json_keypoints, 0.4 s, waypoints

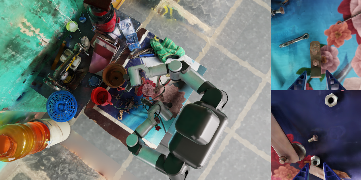R 458 -140 21, 1 0 -100, 99 -12 1, 23. L 249 -28 17, 26 -2 -97, -6 -100 0, 29. Camera 328 72 1501, 6 -10 -99, -85 -52 0
{"right": {"points": [456.9, -140.2, 140.9, 436.5, -137.3, 20.8, 478.9, -142.4, 21.0]}, "left": {"points": [218.1, -25.4, 132.9, 247.9, -52.1, 17.1, 250.7, -2.9, 16.9]}}

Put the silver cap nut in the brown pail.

{"right": {"points": [456.3, -140.7, 132.6, 436.3, -137.9, 12.5, 477.7, -143.0, 12.7]}, "left": {"points": [219.5, -25.7, 132.7, 249.6, -37.4, 16.7, 250.5, -17.4, 16.6]}}
